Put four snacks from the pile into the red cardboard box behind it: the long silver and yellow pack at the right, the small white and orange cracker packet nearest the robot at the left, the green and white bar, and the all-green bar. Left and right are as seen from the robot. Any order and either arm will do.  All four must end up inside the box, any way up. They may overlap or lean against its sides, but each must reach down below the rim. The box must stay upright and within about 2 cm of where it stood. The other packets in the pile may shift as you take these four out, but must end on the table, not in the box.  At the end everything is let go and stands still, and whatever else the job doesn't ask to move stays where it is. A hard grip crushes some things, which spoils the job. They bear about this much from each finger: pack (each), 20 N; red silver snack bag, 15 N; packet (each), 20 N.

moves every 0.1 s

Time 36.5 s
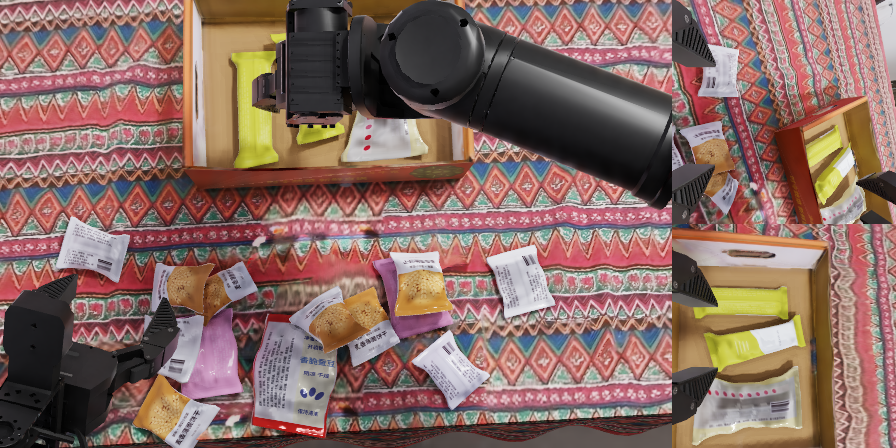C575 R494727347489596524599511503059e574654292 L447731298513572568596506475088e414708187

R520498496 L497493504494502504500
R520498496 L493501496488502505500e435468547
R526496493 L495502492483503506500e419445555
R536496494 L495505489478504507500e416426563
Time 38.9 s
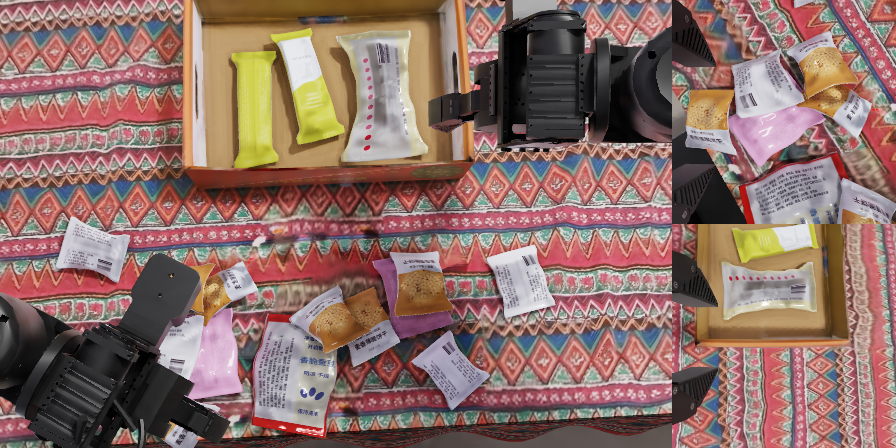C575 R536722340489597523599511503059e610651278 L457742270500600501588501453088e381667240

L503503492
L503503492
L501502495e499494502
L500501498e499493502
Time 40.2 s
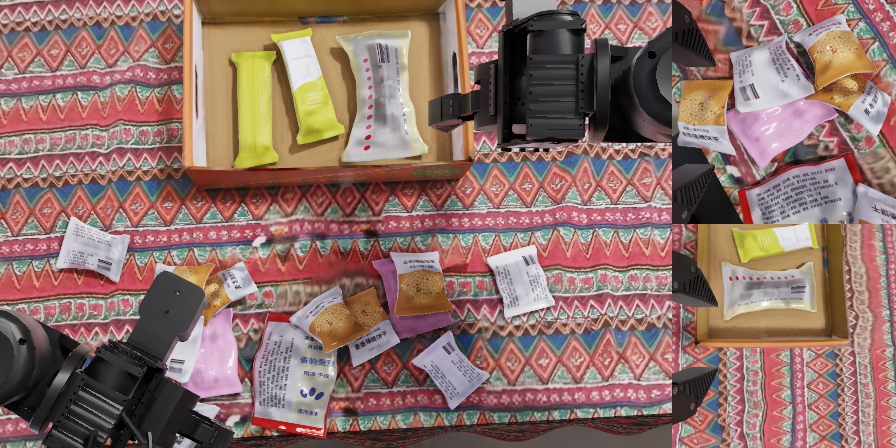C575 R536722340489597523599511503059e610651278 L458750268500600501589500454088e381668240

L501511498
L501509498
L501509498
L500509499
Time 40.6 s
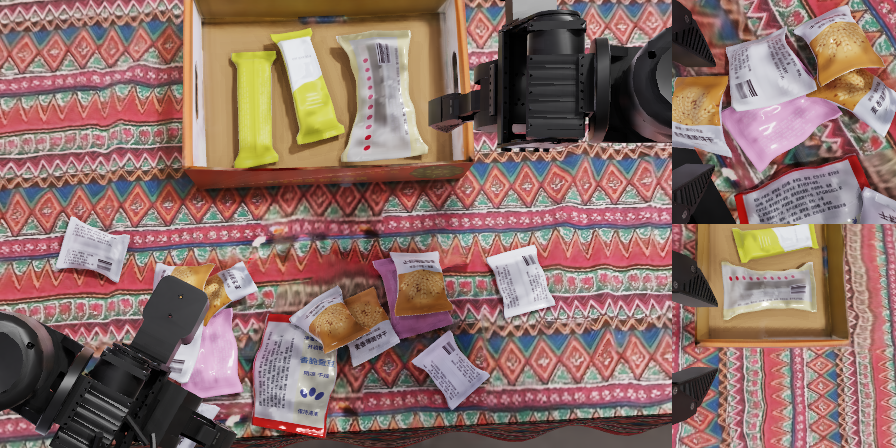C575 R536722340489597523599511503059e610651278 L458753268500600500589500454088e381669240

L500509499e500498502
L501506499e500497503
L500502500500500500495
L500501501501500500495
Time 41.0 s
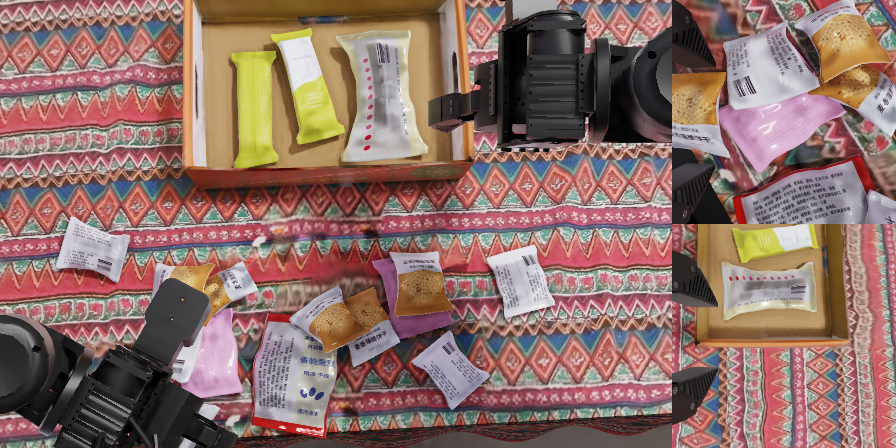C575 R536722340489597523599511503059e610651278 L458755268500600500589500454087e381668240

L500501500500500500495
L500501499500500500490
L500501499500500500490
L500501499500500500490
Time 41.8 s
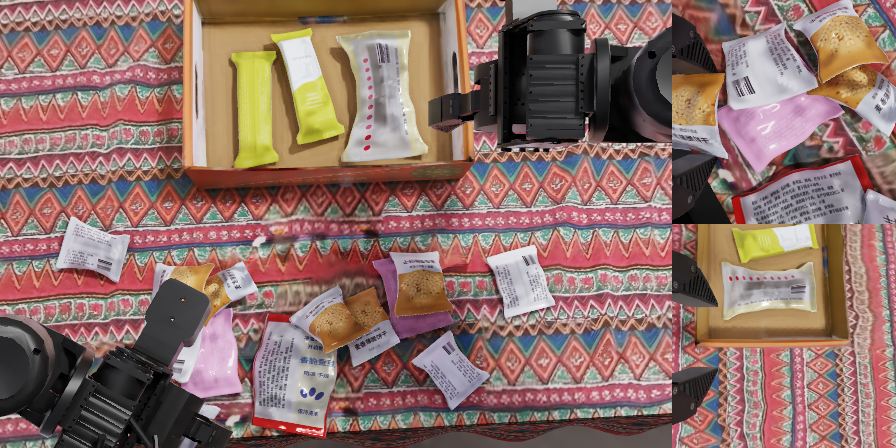C575 R536722340489597523599511503059e610651278 L458755268500600501588500453073e381668240

L499501500499499500495
L499488499500500500495
L499475499500500500495
L501459505501501500505
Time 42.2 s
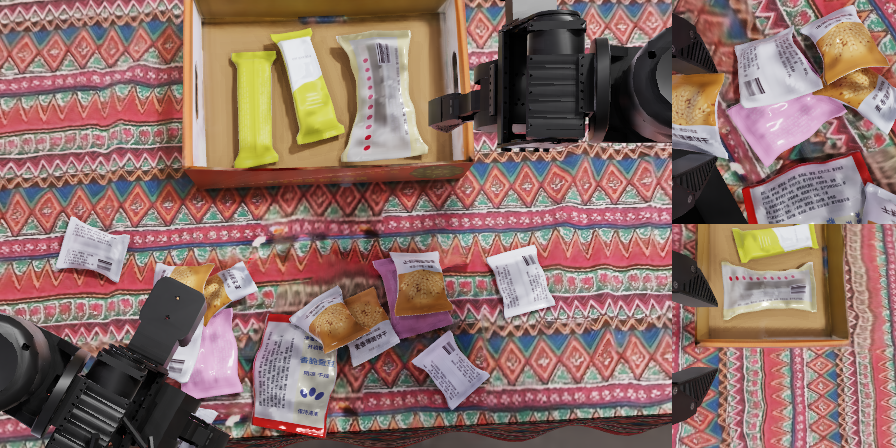C575 R536722340489597523599511503059e610651278 L458749266500600498589499454073e381666240

L501451510
L505452522
L507456531
L506474524
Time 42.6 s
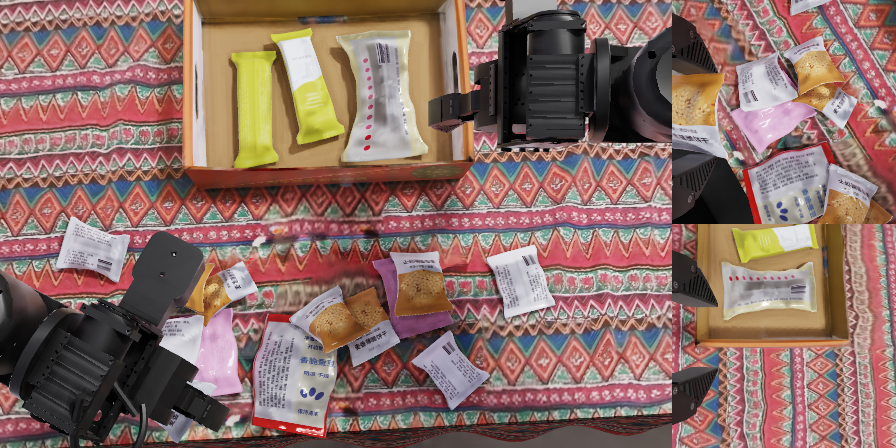C575 R536722340489597523599511503059e610651278 L460733271500600498589499454073e381662245

L502491512e502492507
L500499502e500494502
L500499502
hold
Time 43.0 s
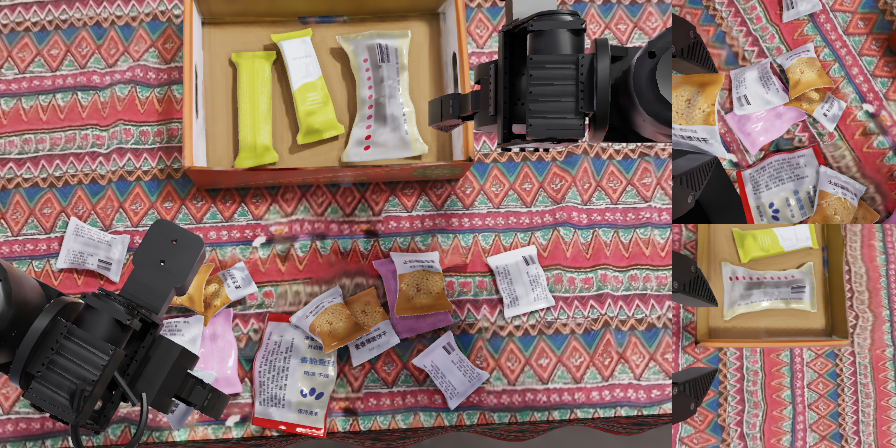C575 R536722340489597523599511503059e610651278 L460731274500600500589499454073e382660247

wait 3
L504499514501497500500
L508499528502494500500
L510500535502492500500
L510500536502492500500e511492520
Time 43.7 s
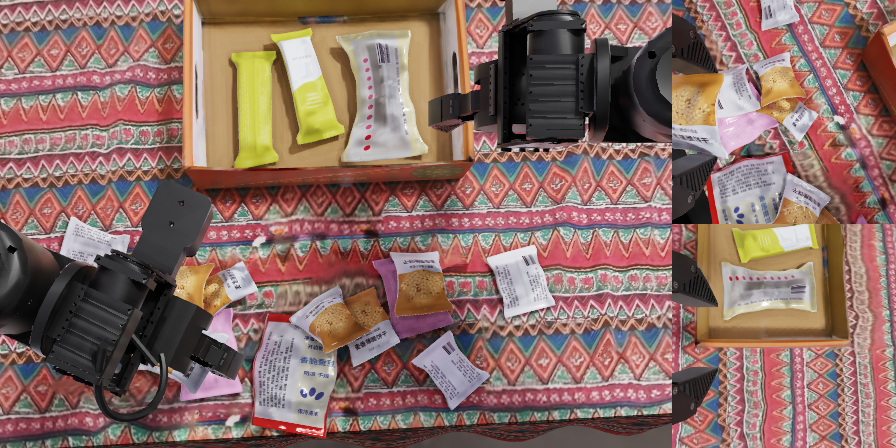C575 R536722340489597523599511503059e610651278 L463730283500600502592500460073e385660251

L510499536502493500500e512488521
L509499536503493500500
L509500535502492500500
L510500535502492500500
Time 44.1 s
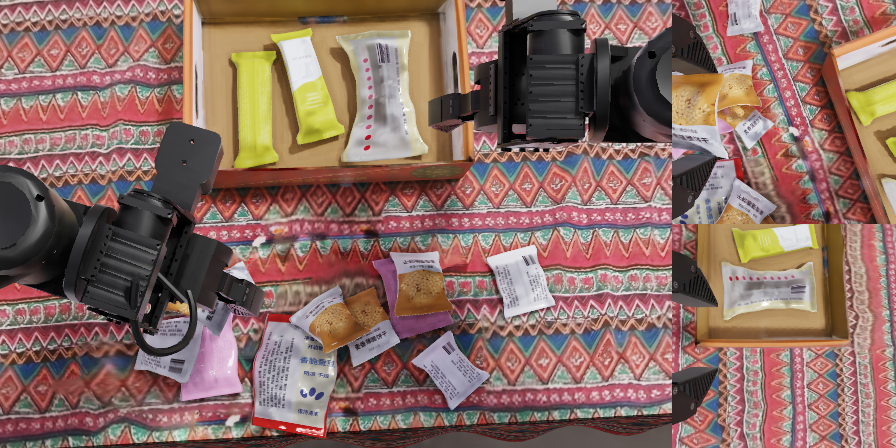C575 R536722340489597523599511503059e610651278 L468730299501600505596501471073e390658260

L510500536502493500500e514490518
L510500536502493500500e515487518
L508499536503492500500
L509500535502492500500
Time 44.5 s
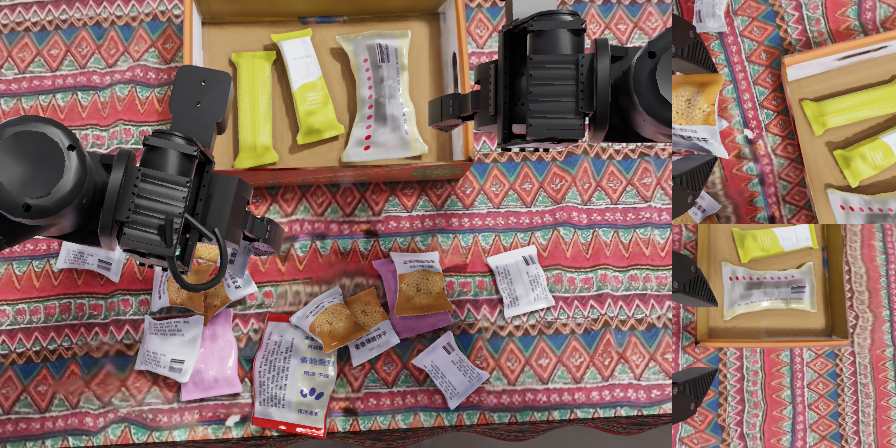C575 R536722340489597523599511503059e610651278 L472730313500600508598501481073e397655267

L509500535502493500500
L510499536502493499500
L510499536502492499500e518491515
L510499536502492500500e520489516
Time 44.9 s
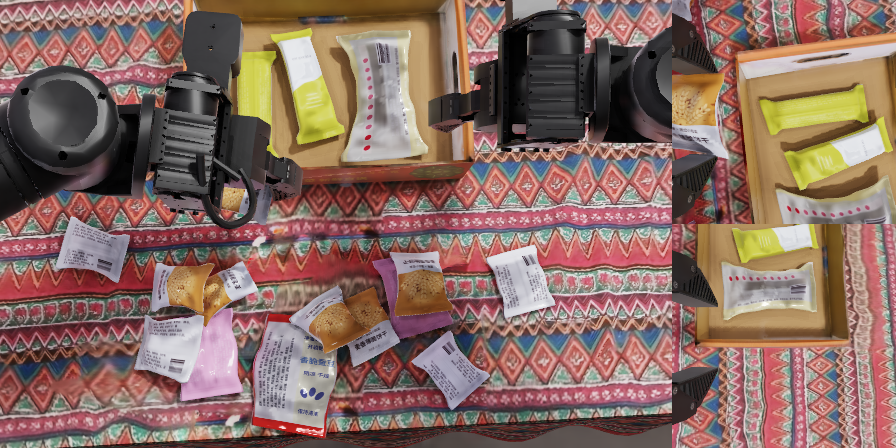C575 R536722340489597523599511503059e610651278 L476730327500599511600501491073e404654273

L508499535502492501500
L509500535502492500500
L509500535502493499500
L509501536502494499500
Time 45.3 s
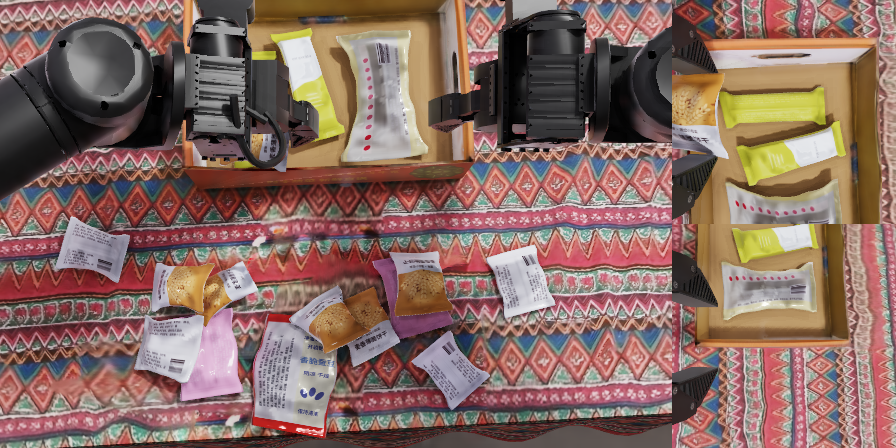C575 R536722340489597523599511503059e610651278 L480730341499599514600501501073e413653279

L509505535501496500500
L509510533
L505518525
L501522516
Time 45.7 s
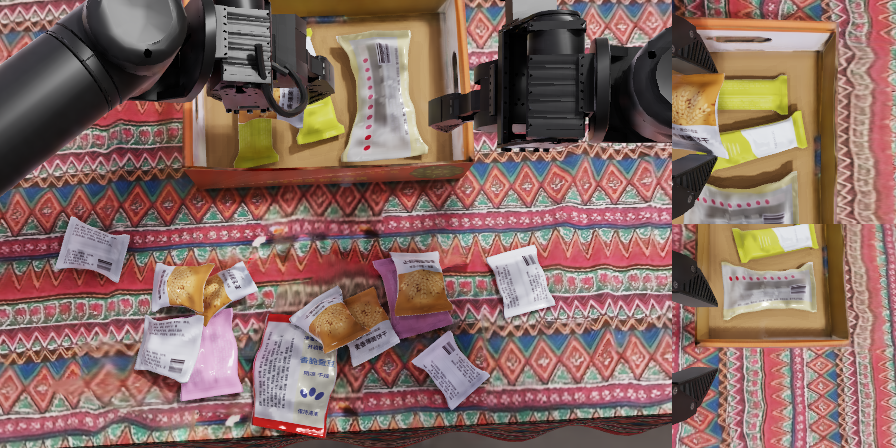C575 R536722340489597523599511503059e610651278 L484734353499599515600500503073e424653283

L501522509
L501513504
L500511501
L499512500
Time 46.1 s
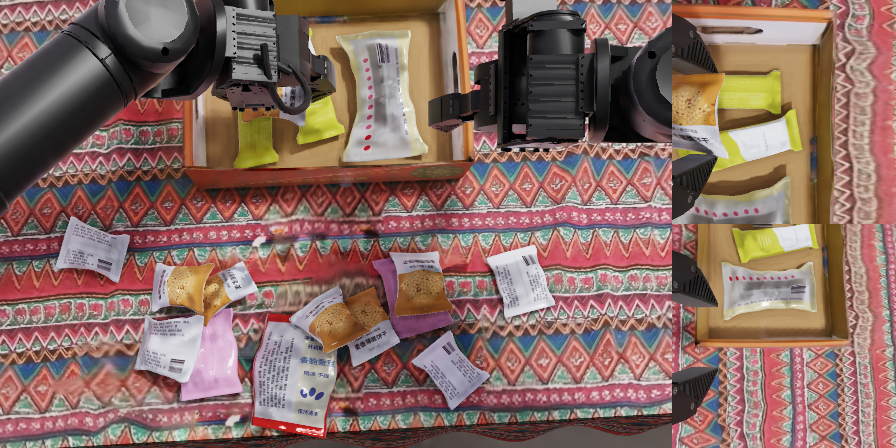C575 R536722340489597523599511503059e610651278 L484740355499599515600501503073e428656284

L500514499
L500511499
L500510499
L500509500
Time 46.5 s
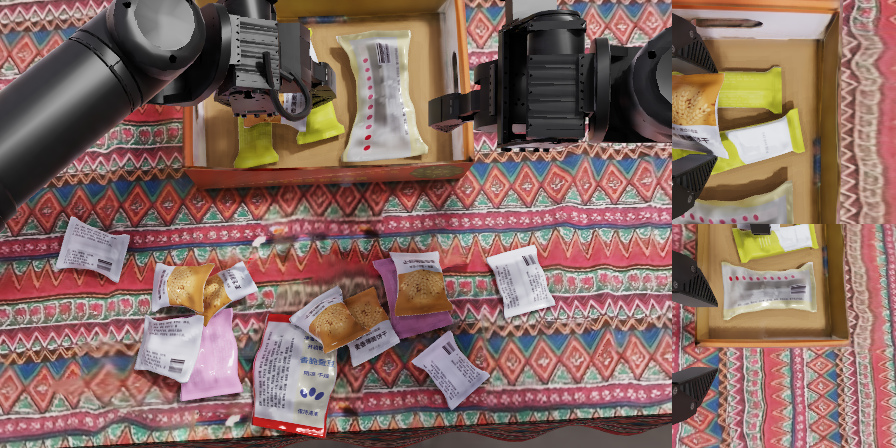C575 R536722340489597523599511503059e610651278 L484743355499599515600501503073e429657284

L499510500
L499509500
L499506499
L500503498
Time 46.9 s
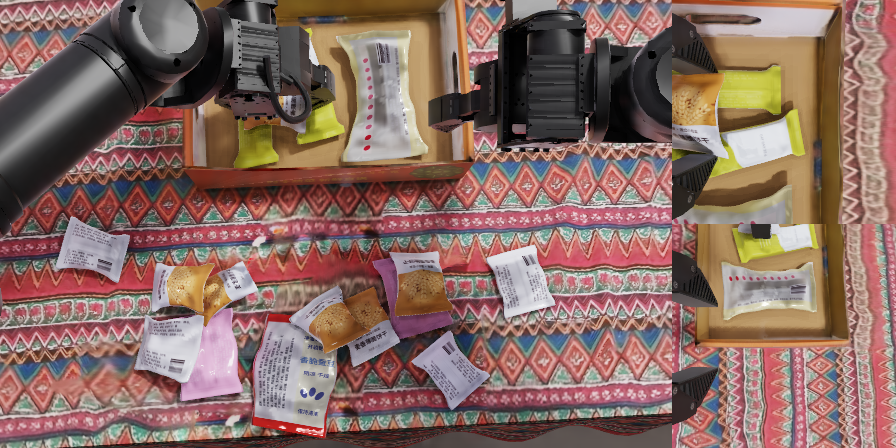C575 R536722340489597523599511503059e610651278 L484746355499599515600501503073e430658284

L500502499
L500502499
L500502499
L500502499
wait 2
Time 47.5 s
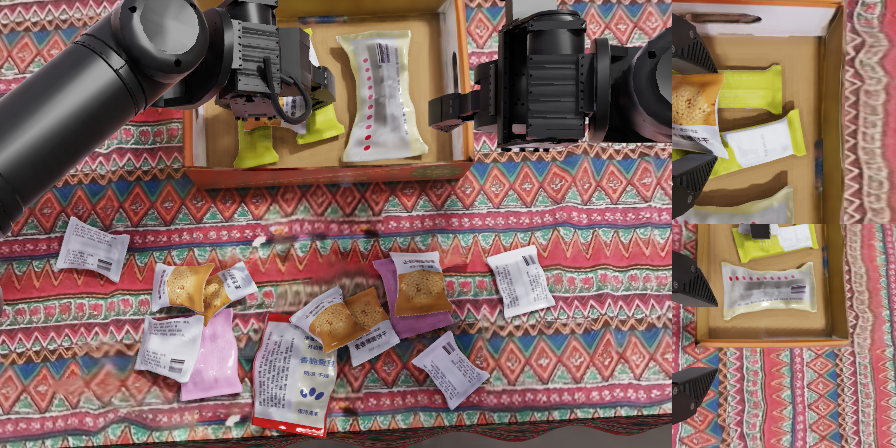C575 R536722340489597523599511503059e610651278 L484746355499599514600501503073e430658284

L500500499500500500514
L500499499500500500514
L500499500500500500512
L499498501500500500505
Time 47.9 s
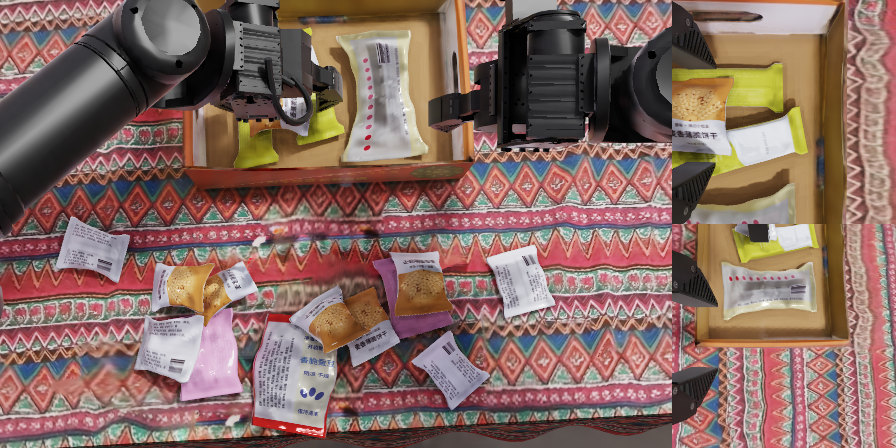C575 R536722340489597523599511503059e610651278 L484746355499599514600501503085e430658284

L499486500
L499474498
L498462495
L498458489
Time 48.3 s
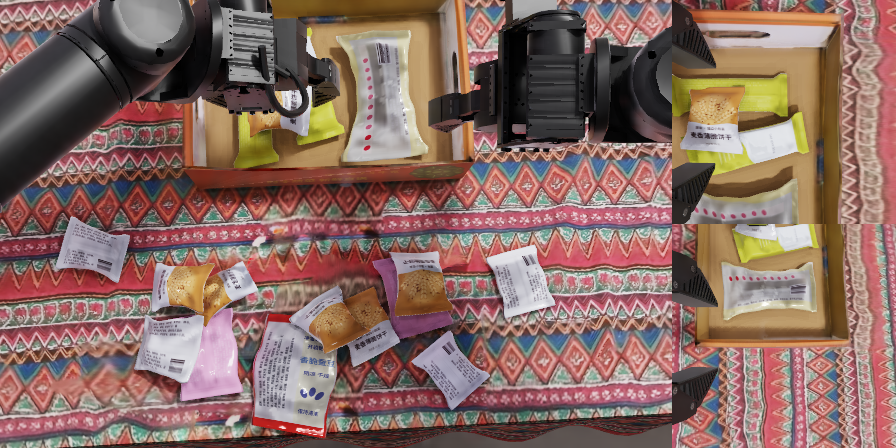C575 R536722340489597523599511503059e610651278 L483736352498599513600501503086e425654284

L497458482
L496460478
L494462475
L494463473
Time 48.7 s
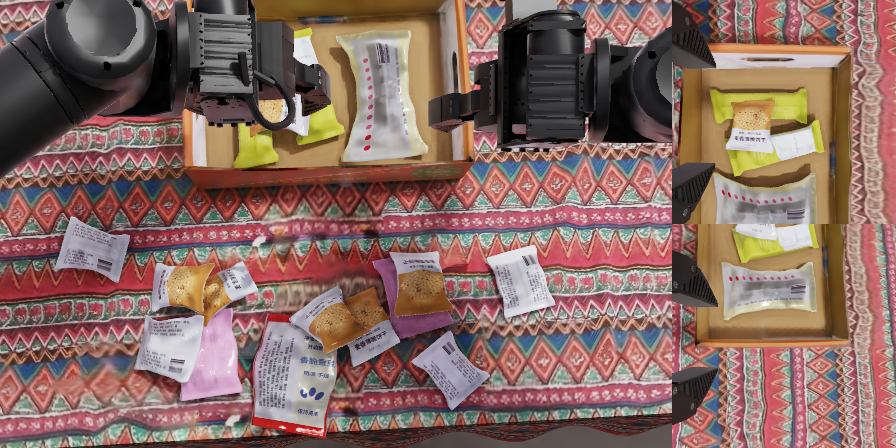C575 R536722340489597523599511503059e610651278 L481723344499599513600501503086e416650280

L497477484
L501490496
L501498500
hold
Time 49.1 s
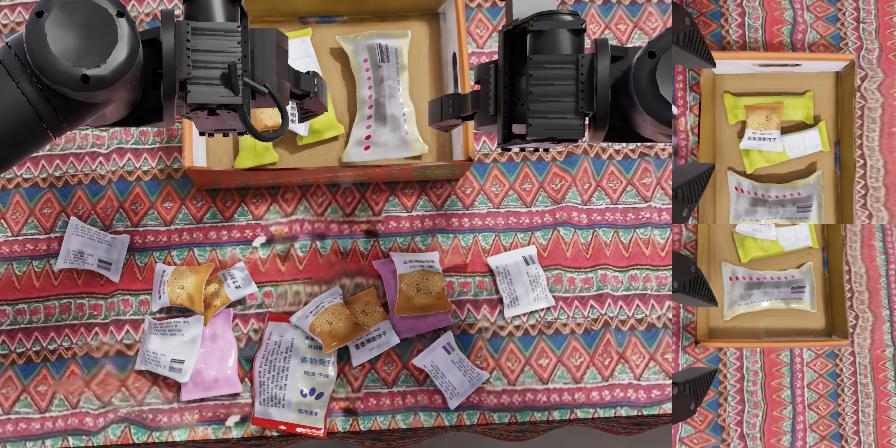C575 R536722340489597523599511503059e610651278 L480718340499599514600500503086e412648278

hold
hold
hold
hold
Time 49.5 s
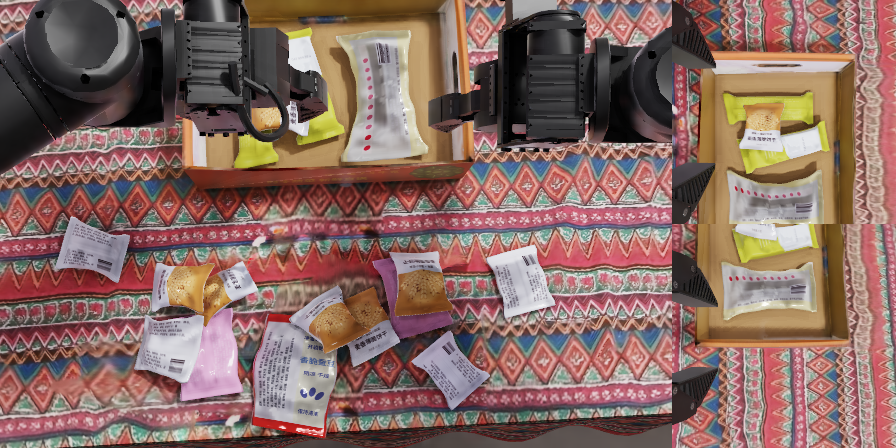C575 R536722340489597523599511503059e610651278 L480718340499599514600501503086e412647278

hold
hold
hold
hold
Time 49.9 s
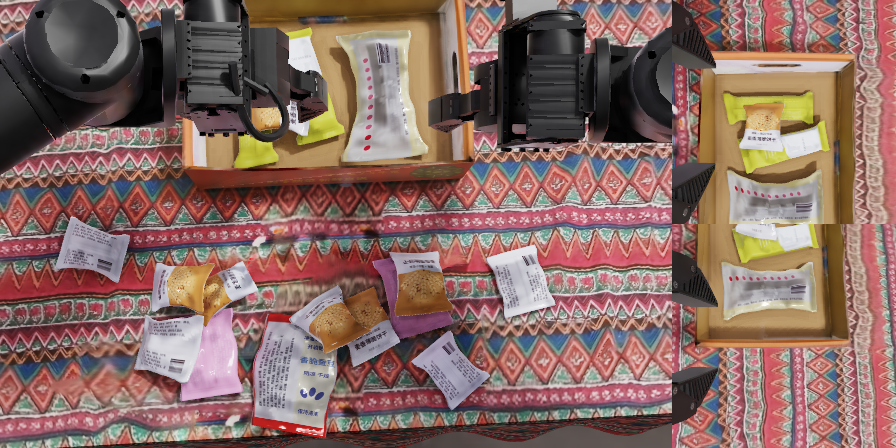C575 R536722340489597523599511503059e610651278 L480717340499599514600501503086e412647278

hold
hold
hold
hold
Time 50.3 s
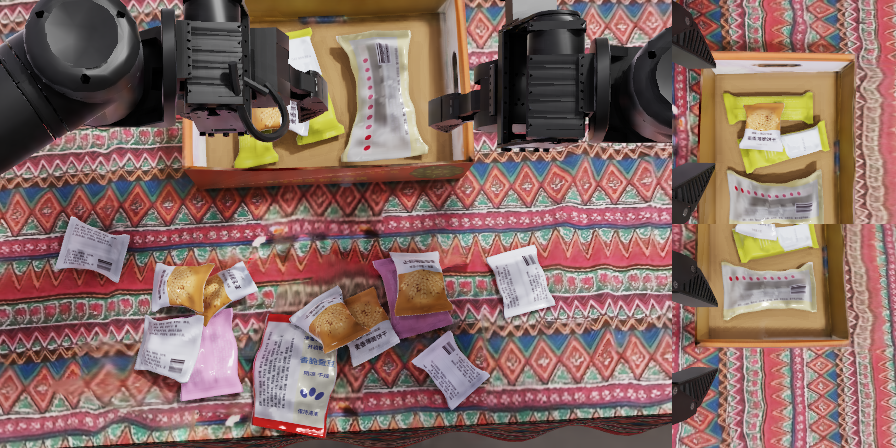C575 R536722340489597523599511503059e610651278 L480717340499599514600501503086e412647278

done
